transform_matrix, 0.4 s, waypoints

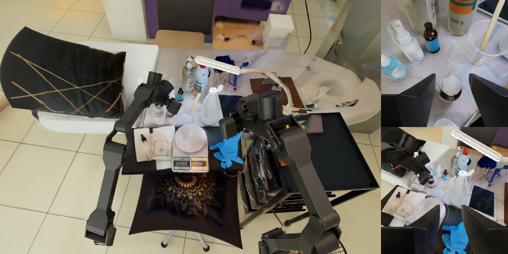R 348 -127 379, 71 41 -56, 50 -86 1, 26. L 610 133 107, 54 -39 -74, -58 -81 0, 40. Camera -129 0 987, 56 2 -83, 8 -100 3
right matrix: 0.485 0.505 0.714 0.348 0.290 -0.863 0.413 -0.127 0.825 0.007 -0.565 0.379; gripper: 0.026
left matrix: 0.604 -0.583 0.543 0.610 -0.435 -0.812 -0.389 0.133 0.668 -0.001 -0.744 0.107; gripper: 0.040

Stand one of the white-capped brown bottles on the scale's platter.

right matrix: 0.486 0.504 0.714 0.348 0.290 -0.864 0.413 -0.127 0.824 0.006 -0.566 0.379; gripper: 0.027
left matrix: 0.629 -0.583 0.515 0.609 -0.447 -0.812 -0.374 0.135 0.636 0.005 -0.771 0.083; gripper: 0.039
